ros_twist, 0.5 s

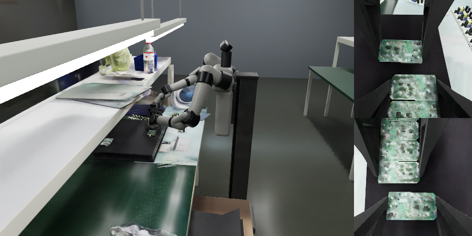R 449 -127 90, 2 60 -80, 100 0 3, 53. L 433 -78 76, 0 -85 -53, -100 0 0, 53. Camera 30 1851 855, 12 -93 -34, -99 -13 0

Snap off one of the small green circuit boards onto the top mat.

right_twist: {linear: {x: 0.239, y: 0.015, z: 0.013}, angular: {x: 0.07, y: -0.52, z: -0.05}}
right_gripper: {position: 0.013}
left_twist: {linear: {x: -0.001, y: 0.017, z: 0.002}, angular: {x: 0.00, y: 0.00, z: 0.00}}
left_gripper: {position: 0.069}
